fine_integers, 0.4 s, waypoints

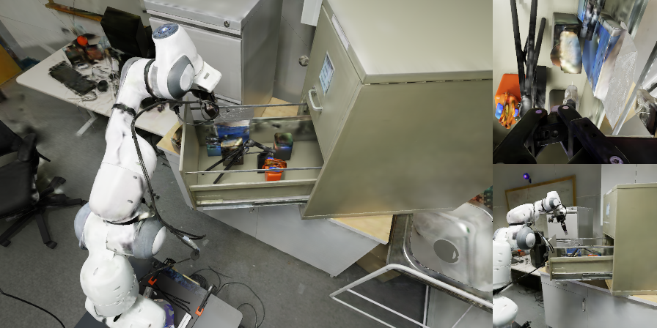R 661 87 451, 31 -12 -94, 74 66 16, 56. Camera 108 -355 1104, 50 28 -82, 50 -87 0
66093,8678,45134,11776,25443,269,5573

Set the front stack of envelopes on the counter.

67654,4247,41599,13780,25277,-77,5606
